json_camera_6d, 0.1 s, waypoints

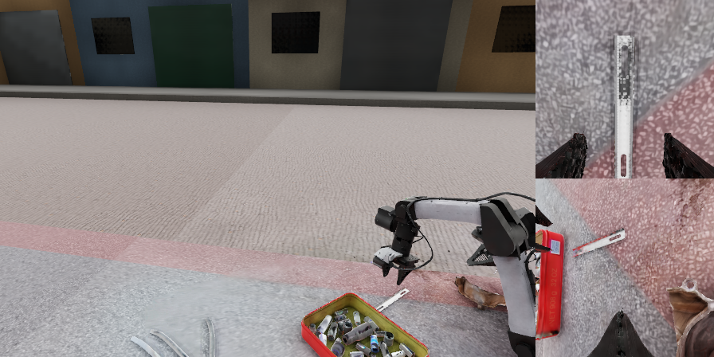R 671 276 1042, -79 50 35, 60 53 59, 0. L 407 323 1032, -17 96 21, -58 -27 77, 49. Camera 1063, 0 -94 -35
{"right": {"position": [0.671, 0.276, 1.042], "rotation": [-0.109, -0.684, 0.721, 0.603, 0.531, 0.595], "gripper": 0.000}, "left": {"position": [0.407, 0.323, 1.032], "rotation": [-0.797, -0.014, -0.603, -0.578, -0.269, 0.770], "gripper": 0.049}}

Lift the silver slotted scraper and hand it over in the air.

{"right": {"position": [0.671, 0.275, 1.042], "rotation": [-0.111, -0.686, 0.719, 0.606, 0.526, 0.596], "gripper": 0.000}, "left": {"position": [0.418, 0.368, 1.055], "rotation": [-0.815, 0.166, -0.555, -0.579, -0.276, 0.767], "gripper": 0.048}}
